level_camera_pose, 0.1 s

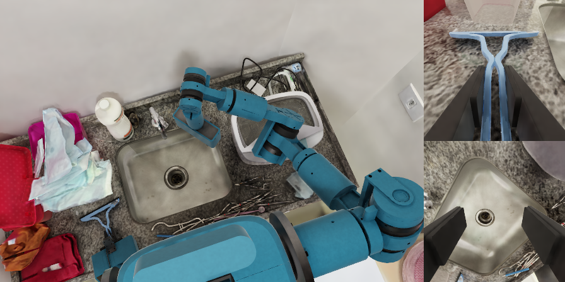R -37 1084 359, 6 100 5, 82 -2 -57, 59. L -346 1216 56, -40 56 72, 87 0 48, 17. Camera 1241, 0 95 30, 100 0 0
R491771340506600505582498443059 L414804264460556572587500548017

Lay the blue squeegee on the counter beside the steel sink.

R490771339506600505582498443058 L414804264460556572587500548000
